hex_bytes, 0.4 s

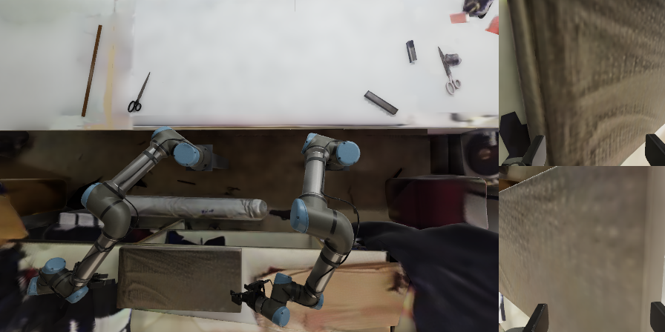R -156 1153 -605, -70 71 0, 71 70 1, 87. L -872 1149 -578, 64 74 -20, 76 -65 0, 87. Camera 1283, -8 100 4, 100 8 0

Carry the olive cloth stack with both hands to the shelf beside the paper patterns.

8087FA7FB8008008000008027FD807800800800016
